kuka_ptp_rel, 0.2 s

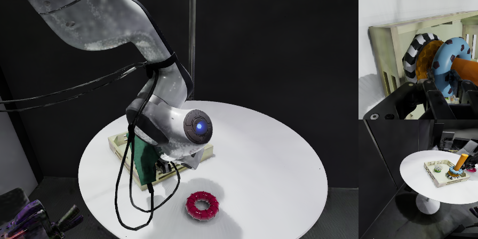R joints -33 29 19 -126 59 134 -48, 537 14 85, 18 70 -69, 21 66 73, 27. Camera 183 -475 548, 61 63 -49, 72 -70 -1

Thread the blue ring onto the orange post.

PTP_REL {A1 0.11, A2 0.08, A3 -0.09, A4 0.09, A5 -0.04, A6 -0.12, A7 -0.02}
GRIP(0.0)
